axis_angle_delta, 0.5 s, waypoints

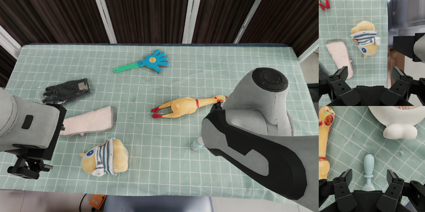R 460 -221 115, -1 0 -100, -84 -55 1, 66. L 329 245 318, -2 0 -100, -100 4 2, 85. Camera 250 -10 761, 41 2 -91, 5 -100 0

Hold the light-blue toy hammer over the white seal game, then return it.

right position: 0.1 0.2 -4.8; rotation: 0.58 -0.76 0.31 0.1; gripper: 6.6
